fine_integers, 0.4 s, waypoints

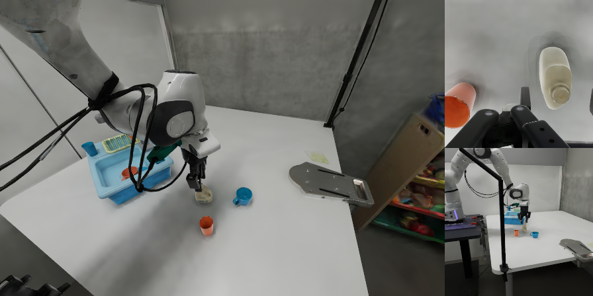R 593 -107 102, 0 0 -100, 96 29 0, 54. Camera 295 -332 503, 74 34 -58, 40 -92 -3
59263,-10677,10193,-18748,-25178,-32,5449

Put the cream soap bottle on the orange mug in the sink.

59525,-10697,5980,-18939,-25051,-37,5401
